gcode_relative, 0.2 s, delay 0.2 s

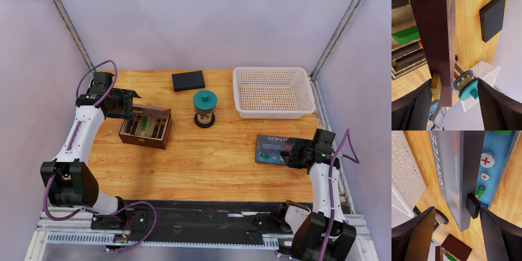R 256 -335 110, 56 -4 -83, -82 11 -56, 56. L 387 255 216, 59 -12 -80, 79 -11 60, 56. Camera -167 0 976, 50 3 -86, 2 -100 -2

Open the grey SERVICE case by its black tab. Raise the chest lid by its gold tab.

T1 G91 G1 X18.5 Y-1.9 Z7.6 A0.3 B3.2 C0.0 S56.1
T2 G91 G1 X20.7 Y-2.9 Z3.8 A0.0 B1.0 C0.0 S55.5
